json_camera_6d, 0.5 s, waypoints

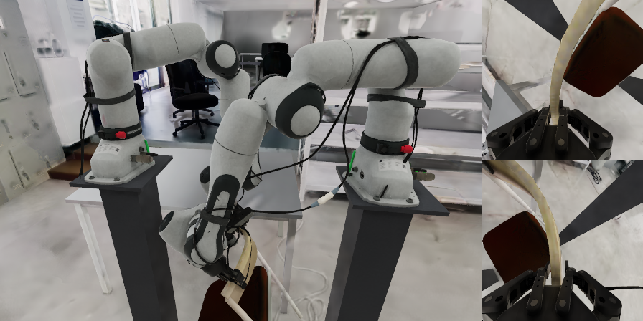R -7 418 883, 59 70 40, 67 -15 -72, 36. L 6 297 1115, 34 72 60, -79 57 -23, 18. Camera 1476, 0 -91 -42
{"right": {"position": [-0.007, 0.418, 0.883], "rotation": [0.444, -0.701, 0.559, 0.672, -0.152, -0.725], "gripper": 0.036}, "left": {"position": [0.006, 0.297, 1.115], "rotation": [0.507, 0.396, -0.766, -0.790, 0.568, -0.230], "gripper": 0.018}}

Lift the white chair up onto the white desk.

{"right": {"position": [-0.012, 0.412, 0.876], "rotation": [0.424, -0.702, 0.572, 0.682, -0.168, -0.712], "gripper": 0.025}, "left": {"position": [0.006, 0.297, 1.114], "rotation": [0.506, 0.397, -0.766, -0.791, 0.567, -0.229], "gripper": 0.000}}
